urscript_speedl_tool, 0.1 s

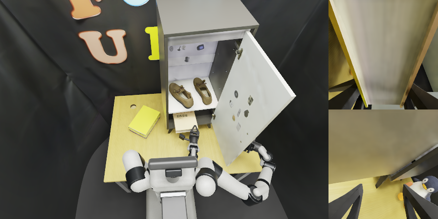R 462 1093 488, -78 26 57, 31 -64 71, 53. L 201 1195 632, 16 3 99, 1 -100 2, 44. Camera 1364, -2 83 56, 100 3 0

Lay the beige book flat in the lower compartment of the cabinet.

speedl(in_tool([0.000, 0.000, 0.000, 0.00, 0.00, 0.00]), a=5) # right
rq_move(102) # right
speedl(in_tool([0.018, -0.046, 0.044, 0.05, 0.07, -0.03]), a=5) # left
rq_move(254) # left
